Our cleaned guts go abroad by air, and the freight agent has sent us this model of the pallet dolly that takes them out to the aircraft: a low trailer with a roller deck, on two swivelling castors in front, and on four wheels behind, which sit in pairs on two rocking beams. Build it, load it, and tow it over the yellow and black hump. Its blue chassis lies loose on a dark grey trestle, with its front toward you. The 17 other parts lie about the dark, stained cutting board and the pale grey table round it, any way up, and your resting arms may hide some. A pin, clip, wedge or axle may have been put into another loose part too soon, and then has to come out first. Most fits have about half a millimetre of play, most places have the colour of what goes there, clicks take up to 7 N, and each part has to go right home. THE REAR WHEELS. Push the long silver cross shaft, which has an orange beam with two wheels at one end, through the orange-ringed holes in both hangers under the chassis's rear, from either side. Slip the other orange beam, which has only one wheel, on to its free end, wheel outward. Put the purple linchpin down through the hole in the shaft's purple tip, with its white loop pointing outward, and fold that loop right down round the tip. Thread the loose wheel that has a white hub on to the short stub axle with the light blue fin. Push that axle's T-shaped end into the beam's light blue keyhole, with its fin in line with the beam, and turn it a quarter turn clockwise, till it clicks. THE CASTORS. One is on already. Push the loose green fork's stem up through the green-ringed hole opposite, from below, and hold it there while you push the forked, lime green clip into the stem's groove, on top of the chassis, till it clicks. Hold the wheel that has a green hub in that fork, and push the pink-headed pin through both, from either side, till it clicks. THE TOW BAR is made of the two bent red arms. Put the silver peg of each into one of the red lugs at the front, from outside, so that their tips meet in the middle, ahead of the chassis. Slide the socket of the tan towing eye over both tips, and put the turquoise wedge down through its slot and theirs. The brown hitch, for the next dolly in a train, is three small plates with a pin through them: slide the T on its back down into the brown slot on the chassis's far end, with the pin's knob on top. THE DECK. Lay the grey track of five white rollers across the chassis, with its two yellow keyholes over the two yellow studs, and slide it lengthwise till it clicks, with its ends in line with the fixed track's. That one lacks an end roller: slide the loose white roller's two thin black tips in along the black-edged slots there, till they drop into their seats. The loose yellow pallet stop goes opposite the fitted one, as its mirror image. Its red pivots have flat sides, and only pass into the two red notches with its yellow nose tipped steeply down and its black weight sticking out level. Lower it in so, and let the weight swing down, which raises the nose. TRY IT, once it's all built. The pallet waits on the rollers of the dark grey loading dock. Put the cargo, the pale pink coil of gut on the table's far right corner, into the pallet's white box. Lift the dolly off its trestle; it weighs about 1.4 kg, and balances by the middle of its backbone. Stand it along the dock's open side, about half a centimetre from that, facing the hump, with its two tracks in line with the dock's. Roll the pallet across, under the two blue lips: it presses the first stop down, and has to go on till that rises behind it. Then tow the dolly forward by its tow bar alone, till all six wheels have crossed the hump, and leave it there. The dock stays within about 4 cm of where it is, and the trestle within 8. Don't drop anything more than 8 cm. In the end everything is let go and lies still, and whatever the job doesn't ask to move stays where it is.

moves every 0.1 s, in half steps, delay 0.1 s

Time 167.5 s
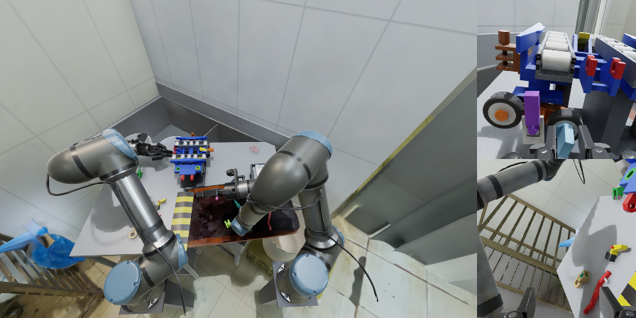C551 R459686350402519499516585550063 L403711430597525501505487401024

L463492499
L482496499
L490498500
hold
